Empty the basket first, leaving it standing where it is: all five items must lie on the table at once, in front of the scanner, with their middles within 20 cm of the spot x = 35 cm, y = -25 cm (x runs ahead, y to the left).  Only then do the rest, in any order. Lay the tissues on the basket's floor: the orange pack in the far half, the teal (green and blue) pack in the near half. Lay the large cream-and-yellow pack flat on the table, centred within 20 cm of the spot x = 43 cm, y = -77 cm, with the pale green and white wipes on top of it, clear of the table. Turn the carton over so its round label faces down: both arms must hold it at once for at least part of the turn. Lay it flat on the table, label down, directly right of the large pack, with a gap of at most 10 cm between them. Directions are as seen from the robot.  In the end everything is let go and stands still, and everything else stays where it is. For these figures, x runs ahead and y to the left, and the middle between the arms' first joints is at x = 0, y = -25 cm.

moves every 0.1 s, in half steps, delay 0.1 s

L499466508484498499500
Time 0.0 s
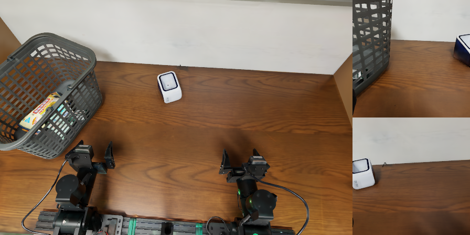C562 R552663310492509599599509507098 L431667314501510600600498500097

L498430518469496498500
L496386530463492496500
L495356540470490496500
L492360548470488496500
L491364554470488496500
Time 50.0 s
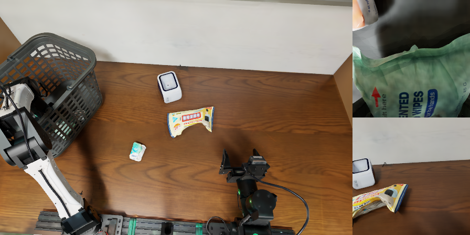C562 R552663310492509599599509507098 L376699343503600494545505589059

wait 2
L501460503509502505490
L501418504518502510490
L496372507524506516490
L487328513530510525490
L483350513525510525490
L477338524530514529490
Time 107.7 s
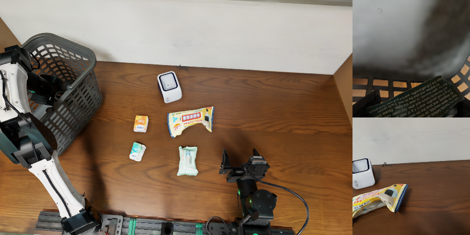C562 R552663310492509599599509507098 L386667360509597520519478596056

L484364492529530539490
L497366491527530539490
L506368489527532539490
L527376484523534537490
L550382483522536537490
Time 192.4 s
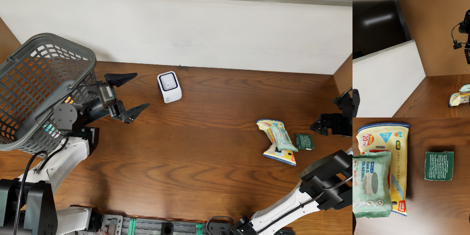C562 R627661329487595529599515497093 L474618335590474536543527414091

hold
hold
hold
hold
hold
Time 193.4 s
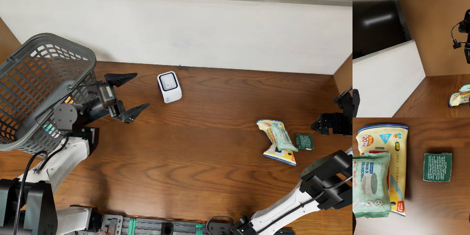C562 R628660329487595529599514498093 L474618335590474536543527414091

hold
hold
hold
hold
hold
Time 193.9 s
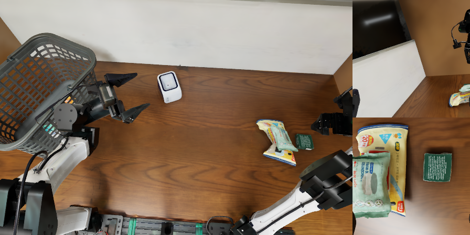C562 R628660329487595529599514498093 L474618335590474536543527414091

done
